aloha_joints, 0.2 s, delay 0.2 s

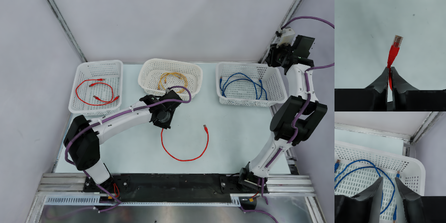R joints -22 114 106 -22 -21 -20, 544 -471 235, 88 3 -47, 11 -99 13, 20. L joints -50 98 78 -51 -12 -28, 245 46 108, 37 -11 -92, -34 -94 -2, 4. Camera -123 15 854, 51 2 -86, 1 -100 -2
[-0.881, 1.717, 1.356, -0.882, -0.218, -0.483, 0.05, -0.389, 1.993, 1.848, -0.385, -0.373, -0.354, 0.23]

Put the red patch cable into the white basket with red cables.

[-0.883, 1.694, 1.390, -0.914, -0.216, -0.486, 0.00, -0.389, 1.993, 1.848, -0.385, -0.373, -0.354, 0.23]
